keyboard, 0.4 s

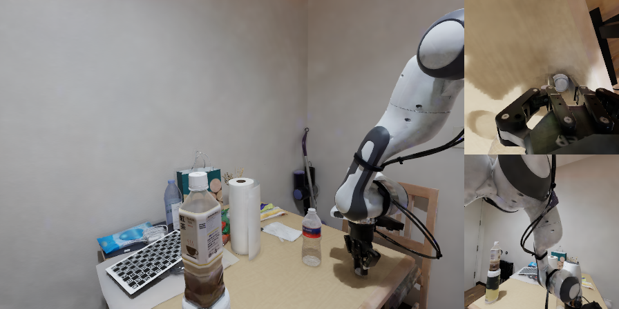R 401 493 677, 2 100 -2, 16 -2 -99, 29. Camera 515, -1 14 99, 100 4 0

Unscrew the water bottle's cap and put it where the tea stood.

> f3 x28
